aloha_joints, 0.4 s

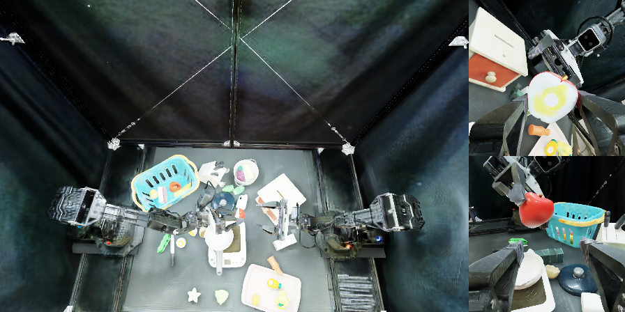R joints -3 -9 71 6 -69 -2, 37 -103 203, 14 99 10, 99 -14 -2, 62. L joints -4 -1 39 -34 -33 -25, 23 -29 222, 22 -96 -17, -57 -27 78, 48. Camera -173 6 1137, 44 -2 -90, 1 -100 3
[-0.075, -0.013, 0.681, -0.597, -0.571, -0.438, 0.73, -0.054, -0.166, 1.246, 0.112, -1.200, -0.027, 0.95]

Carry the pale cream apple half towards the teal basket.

[-0.050, 0.106, 0.593, -0.547, -0.605, -0.482, 0.62, -0.055, -0.164, 1.245, 0.112, -1.201, -0.022, 0.95]
